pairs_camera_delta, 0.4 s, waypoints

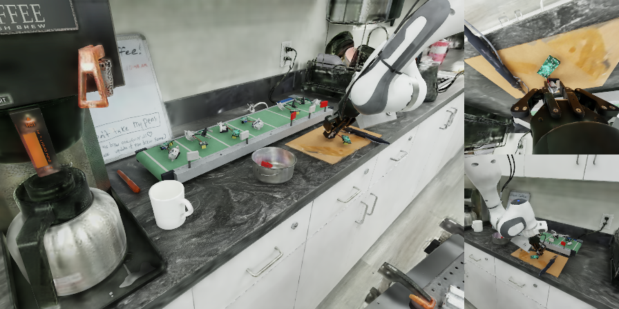R 341 -75 930, -20 56 80, -90 22 -38, 33. Camera 425, -1 -87 -49

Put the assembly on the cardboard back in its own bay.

position x=-30 y=-97 z=-41 rotation rx=-0.7 ry=-0.3 rz=-0.4 grip=-33
